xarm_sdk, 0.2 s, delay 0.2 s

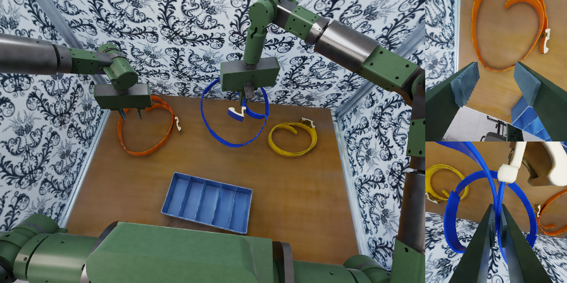R 493 -92 295, 0 0 -100, -23 97 0, 6. L 444 301 220, 4 18 -98, 27 -95 -17, 51. Camera 65 -34 829, 44 4 -90, 10 -99 0
right.set_servo_cartesian([492.6, -92.4, 294.9, -179.8, 0.0, -166.4])
right.set_gripper_position(60)
left.set_servo_cartesian([443.8, 301.3, 220.1, -170.3, -4.9, 14.9])
left.set_gripper_position(502)

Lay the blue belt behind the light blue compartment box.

right.set_servo_cartesian([500.0, -90.2, 279.6, -180.0, -0.5, -167.2])
right.set_gripper_position(0)
left.set_servo_cartesian([443.8, 301.4, 220.0, -170.3, -4.8, 14.9])
left.set_gripper_position(499)
